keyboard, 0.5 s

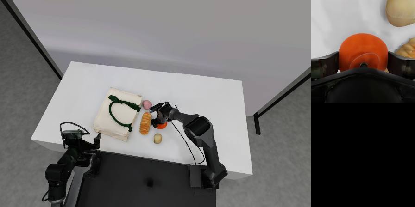R 58 1030 442, -5 99 12, -91 1 -43, 76. L -300 795 279, 14 54 83, -99 1 16, 99. Camera 1086, 2 87 49, 100 -2 0

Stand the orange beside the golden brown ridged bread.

R> a1 f9 s1 q2 x20
